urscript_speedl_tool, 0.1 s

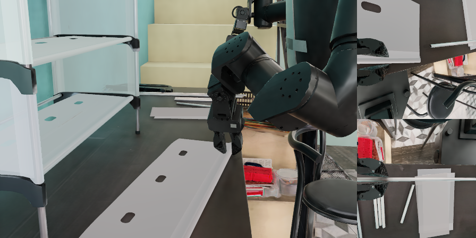R 207 252 1610, -20 97 -17, -98 -19 11, 10. L 141 363 1001, 17 83 54, 96 -1 -29, 15. Camera 377, 0 26 96, 100 -1 0

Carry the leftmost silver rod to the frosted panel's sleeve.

speedl(in_tool([0.019, 0.017, 0.007, 0.06, 0.02, -0.14]), a=5) # right
rq_move(255) # right
speedl(in_tool([-0.030, 0.002, -0.021, -0.01, 0.02, -0.05]), a=5) # left
rq_move(255) # left
